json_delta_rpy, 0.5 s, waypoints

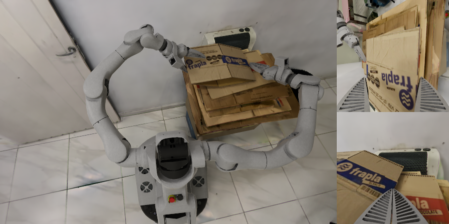R 523 -538 886, 80 43 -41, 42 -90 -12, 0. L 495 -175 958, 7 -74 -67, -6 67 -74, 120. Camera -195 30 1735, 46 -3 -89, -8 -100 -1

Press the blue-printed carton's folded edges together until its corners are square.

{"right": {"position": {"x": -1.2, "y": 4.1, "z": -4.0}, "rotation": {"roll": 0.3, "pitch": 0.7, "yaw": 0.9}}, "left": {"position": {"x": -1.0, "y": -19.5, "z": 26.5}, "rotation": {"roll": -0.2, "pitch": 0.1, "yaw": -0.2}}}
